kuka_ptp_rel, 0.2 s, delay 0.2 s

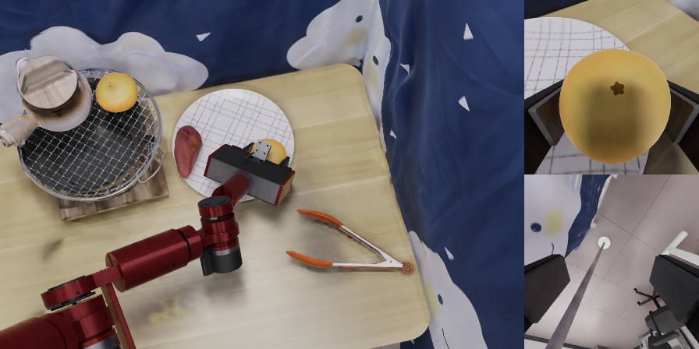R joints 137 -57 50 116 64 -123 -158, 289 -433 206, -1 0 -100, 61 -79 0, 78. L joints -115 -113 161 -35 22 34 -65, 534 0 35, 59 -35 -73, -46 -88 5, 66. Camera 48 39 1259, 35 -2 -94, -6 -100 0

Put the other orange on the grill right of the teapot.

L: PTP_REL {A1 -0.28, A2 0.56, A3 -0.51, A4 -3.34, A5 -0.22, A6 4.26, A7 -0.17}
L: GRIP(62.3)
